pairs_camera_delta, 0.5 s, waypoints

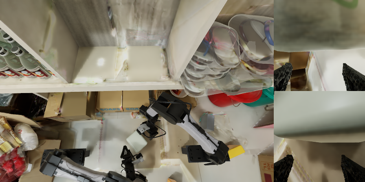R 76 321 889, -18 88 44, -59 -45 67, 80. L -70 408 848, -21 -67 71, 24 67 71, 84. Camera 1038, 1 -40 -92

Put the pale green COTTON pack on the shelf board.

R: position x=-18 y=-3 z=+8 rotation rx=+1.7 ry=-2.2 rz=+1.3 grip=+1 | L: position x=+13 y=+6 z=+11 rotation rx=-1.0 ry=+2.2 rz=-0.6 grip=-1
